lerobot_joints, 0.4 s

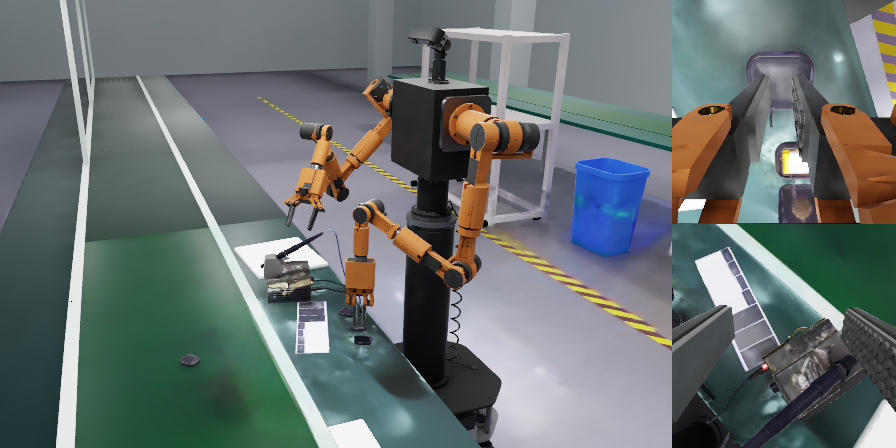R joints 136 -92 -114 -106 30 109 -1, 446 -30 254, 44 42 -79, 69 -72 0, 67. L joints -94 -92 142 -112 0 117 66, 333 203 28, 2 3 -100, -89 46 0, 15. Camera 938 1681 912, -32 -88 -34, -94 34 0
{"right_j1.pos": 136.0, "right_j2.pos": -91.5, "right_j3.pos": -113.5, "right_j4.pos": -105.9, "right_j5.pos": 29.6, "right_j6.pos": 109.0, "right_j7.pos": -0.7, "right_grip.pos": 93, "left_j1.pos": -93.7, "left_j2.pos": -92.2, "left_j3.pos": 142.3, "left_j4.pos": -112.2, "left_j5.pos": 0.3, "left_j6.pos": 116.6, "left_j7.pos": 65.7, "left_grip.pos": 21}

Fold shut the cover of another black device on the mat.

{"right_j1.pos": 130.0, "right_j2.pos": -96.3, "right_j3.pos": -124.2, "right_j4.pos": -97.9, "right_j5.pos": 26.7, "right_j6.pos": 91.2, "right_j7.pos": -3.9, "right_grip.pos": 92, "left_j1.pos": -94.7, "left_j2.pos": -91.7, "left_j3.pos": 139.3, "left_j4.pos": -114.1, "left_j5.pos": -2.9, "left_j6.pos": 118.3, "left_j7.pos": 67.0, "left_grip.pos": 20}
